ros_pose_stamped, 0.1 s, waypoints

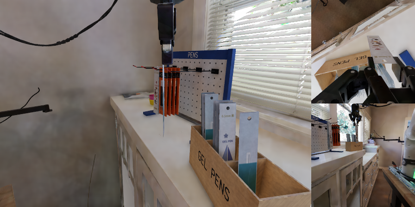R 436 -207 266, -4 -6 -100, 77 63 -6, 33. Camera 163 -463 272, 66 70 -27, 73 -68 0
pose: {position: {x: 0.4364, y: -0.2075, z: 0.2659}, orientation: {x: -0.427, y: -0.904, z: 0.034, w: 0.003}}
gripper: {position: 0.0329}

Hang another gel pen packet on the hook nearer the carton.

pose: {position: {x: 0.4441, y: -0.1746, z: 0.2519}, orientation: {x: -0.318, y: -0.948, z: 0.024, w: -0.007}}
gripper: {position: 0.0192}
